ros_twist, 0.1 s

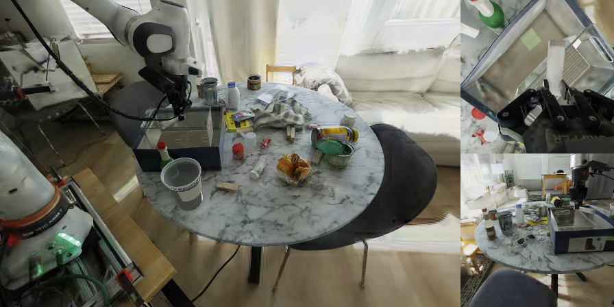R 472 37 165, -13 12 -98, 10 99 11, 23. Camera 125 -572 576, 52 52 -68, 67 -74 -6

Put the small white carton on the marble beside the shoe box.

twist: {linear: {x: 0.006, y: -0.120, z: -0.002}, angular: {x: 0.00, y: 0.00, z: 0.00}}
gripper: {position: 0.000}
